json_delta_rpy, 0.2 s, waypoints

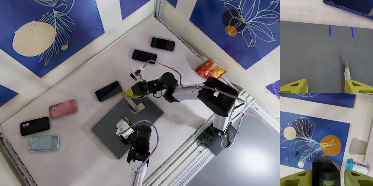R 407 -53 221, 36 92 14, 19 7 -98, 26. L 332 45 72, 81 -3 -58, 7 -99 15, 33. Camera 195 58 999, 22 -20 -96, -66 -75 0

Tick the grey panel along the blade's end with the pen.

{"right": {"position": {"x": 1.5, "y": -1.3, "z": 2.0}, "rotation": {"roll": 0.0, "pitch": -0.5, "yaw": -1.0}, "grip": 0.00}, "left": {"position": {"x": 29.1, "y": -12.4, "z": 70.0}, "rotation": {"roll": -30.8, "pitch": -2.6, "yaw": -12.7}}}
